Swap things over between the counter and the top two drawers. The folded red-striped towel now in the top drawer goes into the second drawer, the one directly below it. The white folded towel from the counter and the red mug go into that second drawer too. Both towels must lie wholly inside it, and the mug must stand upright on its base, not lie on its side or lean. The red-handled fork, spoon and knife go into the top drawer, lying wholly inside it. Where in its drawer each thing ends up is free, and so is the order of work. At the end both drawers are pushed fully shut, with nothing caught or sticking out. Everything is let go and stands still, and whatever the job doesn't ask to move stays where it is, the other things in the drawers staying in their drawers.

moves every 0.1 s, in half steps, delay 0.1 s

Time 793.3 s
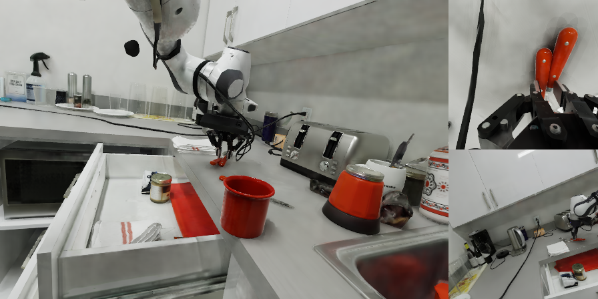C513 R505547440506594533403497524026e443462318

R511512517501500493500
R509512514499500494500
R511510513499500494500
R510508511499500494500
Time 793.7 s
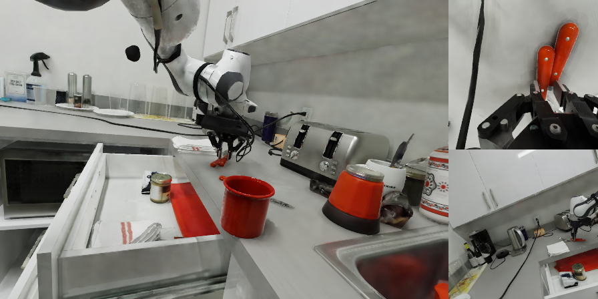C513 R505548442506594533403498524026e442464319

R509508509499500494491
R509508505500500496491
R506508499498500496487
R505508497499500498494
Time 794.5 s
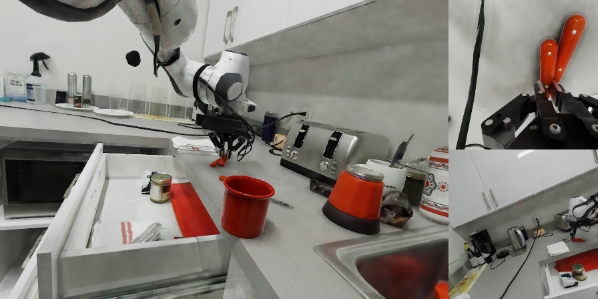C513 R506548443508594534403500523015e441464319

R475408454500500500485
R472408451
R469432459
R469458468
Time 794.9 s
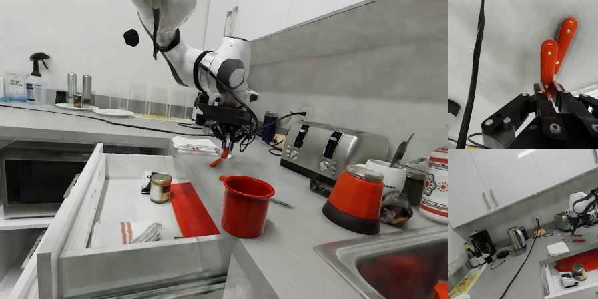C513 R507538440510594533403502523015e441457317

R470476475
R473484482501502506490
R477482485503504505490
R480478485503504505490
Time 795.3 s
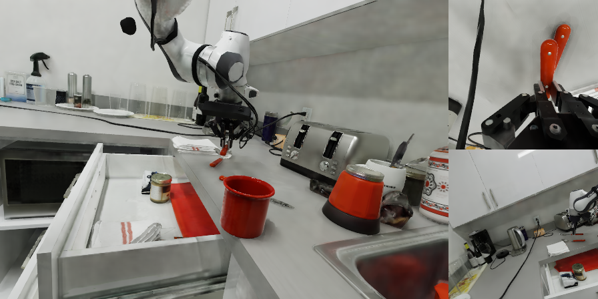C513 R505537438510594533403502522015e441453315

R480480485
R477492485
R476508487
R478522491
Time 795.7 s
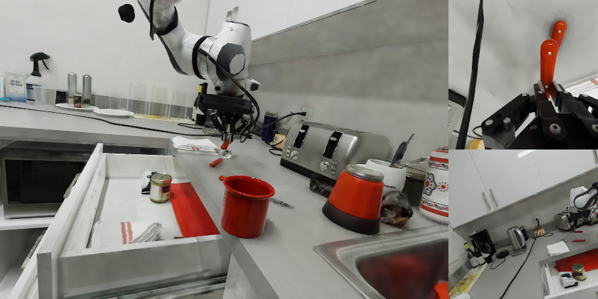C513 R505532437510593534403501524015e441450313

R487524495
R496518500
R502508504
R506500504
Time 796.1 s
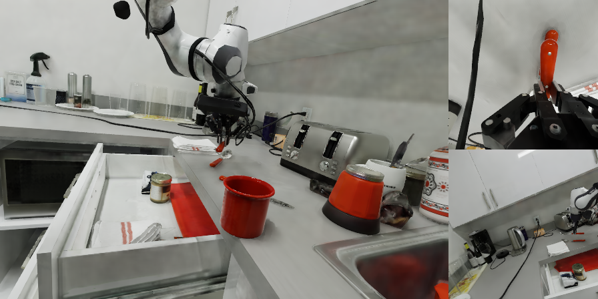C513 R502535436508594533403500524015e440449313

R507498505
R507500505
R505500506
R505500506
R504500505
R504500505
R503502505
R502504504
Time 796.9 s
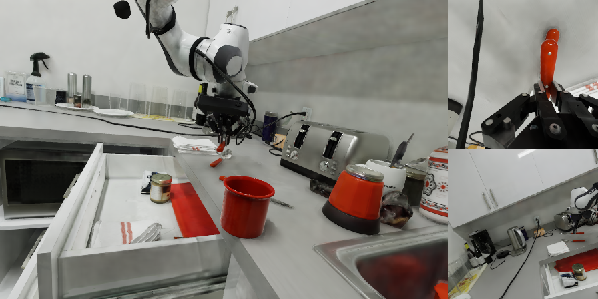C513 R503534436508594533403500524015e441449313

R499504503
R499504503
hold
hold
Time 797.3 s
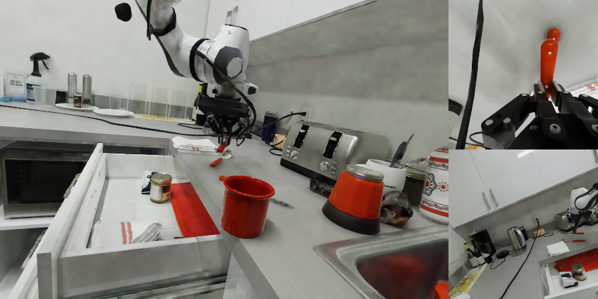C513 R503535437508594534403500524015e441450313

hold
hold
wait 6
R485498496500496500490
R471496494500492500490
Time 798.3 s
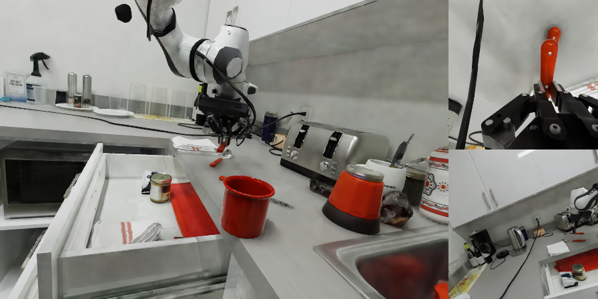C513 R503535437508594534403500523015e440449313

R429490486500478500490
R389484478500468500490
R348472467500458500490
R325464456500452500490
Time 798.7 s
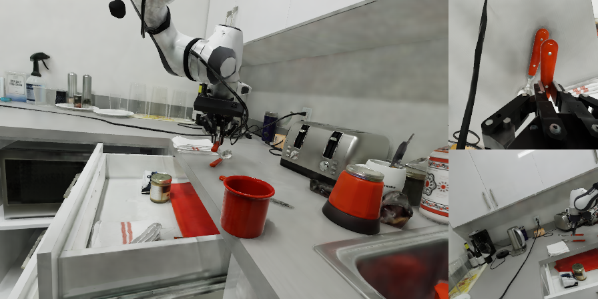C513 R492535438503594534401500510015e438445312

R313466445500448500490
R308472436501446497490
R315502432501446497490
R322530431501448497490
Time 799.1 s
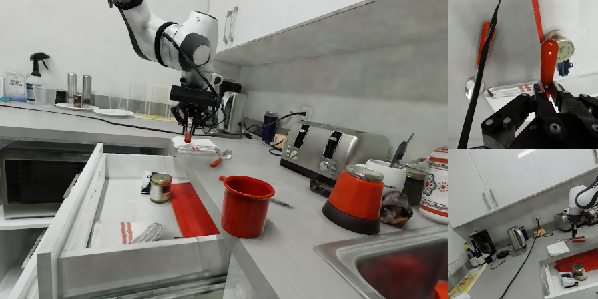C513 R465531435493594533401499483015e434436307

R352576439501456497490
R378612446503464496490
R420644459504476498490
R451662473505484497490
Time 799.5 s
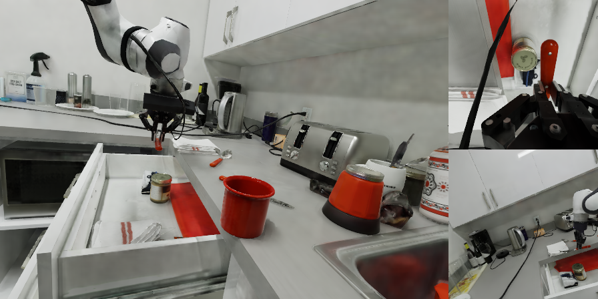C513 R445544428486594530407498464015e433434306

R476676487505492496490
R489682496506494495490
R491670504506496495490
R492654511507496496490
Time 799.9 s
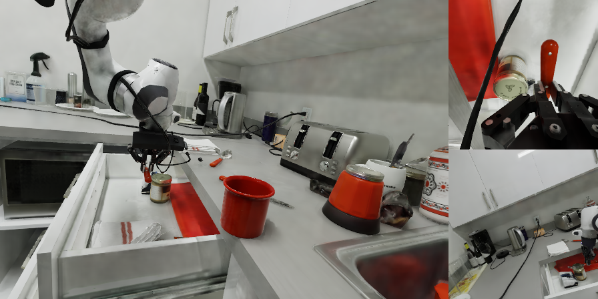C513 R443571424486595529408498461015e436444312

R495616518507498496490
R497588521507498496490
R500562522507498496490
R499548521507498496490
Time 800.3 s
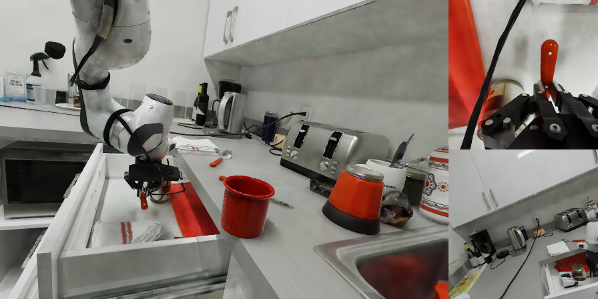C513 R442589424485595529408498461015e438455318

R498538519507498496490
R497532517507498496490
R496520515505498497490
R495514513505498497490
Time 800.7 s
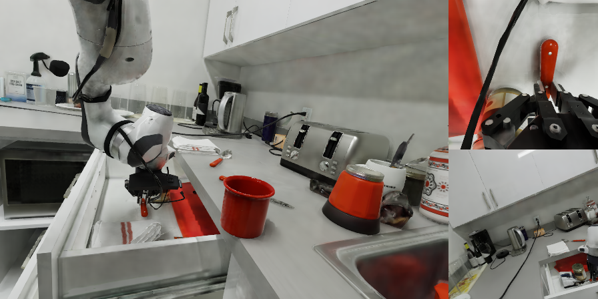C513 R442593425485594530408498461015e439459320

R496510511
R495510509
R495508509505498496514
R495508509505498496513
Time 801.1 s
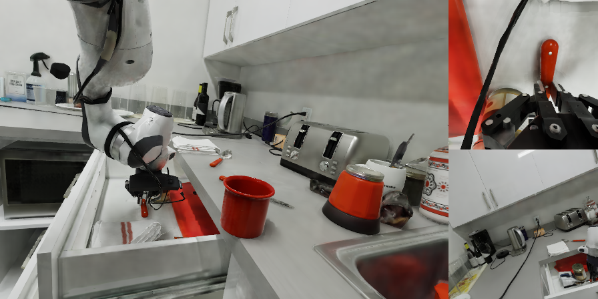C513 R442594426485594530408498460015e439460320

R495508509504500498513
R496504506504502498505
R497496504
R499490503
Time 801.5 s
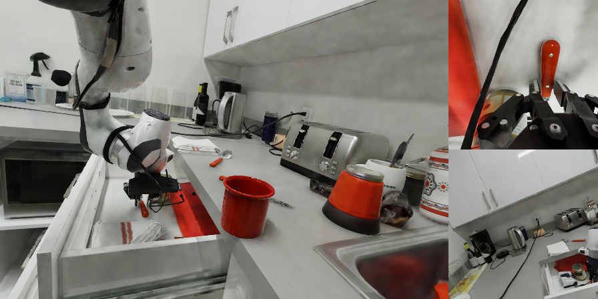C513 R442596427486594532409501459028e439462321

R500488500
R499490498
R500490496
R499492494
